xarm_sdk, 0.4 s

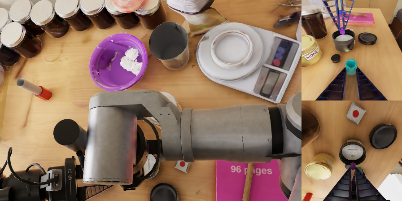R 203 38 70, -4 16 -99, -98 -20 0, 10. L 165 114 13, 20 -92 -35, -98 -21 0, 22. Camera 163 -205 740, 26 30 -92, 9 -95 -28
right.set_servo_cartesian([202.5, 38.4, 70.3, 179.8, 9.3, -78.4])
right.set_gripper_position(83)
left.set_servo_cartesian([164.7, 113.8, 13.0, 179.4, -69.7, -77.1])
left.set_gripper_position(180)

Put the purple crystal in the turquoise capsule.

right.set_servo_cartesian([176.5, 91.3, 76.6, 179.8, 9.5, -56.5])
right.set_gripper_position(0)
left.set_gripper_position(0)
